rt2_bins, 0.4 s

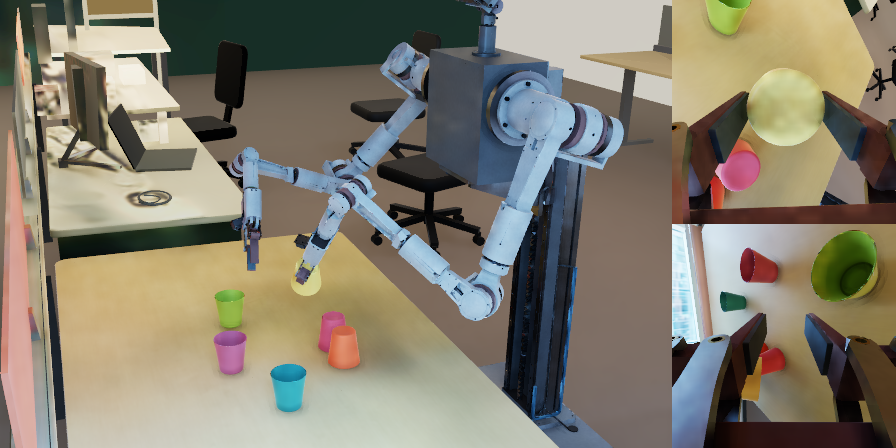R 540 -162 165, 18 71 -68, 2 -70 -72, 36. L 438 -33 180, 2 -67 -74, -66 -56 49, 61. Camera 982 1678 954, -32 -88 -34, -94 34 0

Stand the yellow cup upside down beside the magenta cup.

0 160 103 108 33 122 160 114 103 116 87 224 111 123 92
